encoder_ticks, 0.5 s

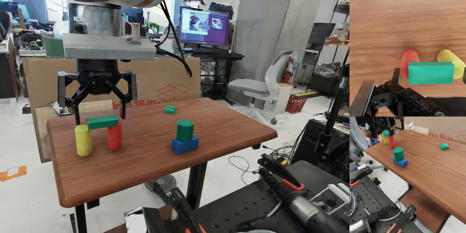R joints 9 24 14 -121 -11 145 32, 534 228 72, 0 0 -100, 2 100 0, 83. Camera 112 310 273, 78 -49 -40, -50 -86 9
2154,2324,2203,669,1921,3698,2411,83

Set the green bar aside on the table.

2155,2326,2201,672,1920,3695,2412,43
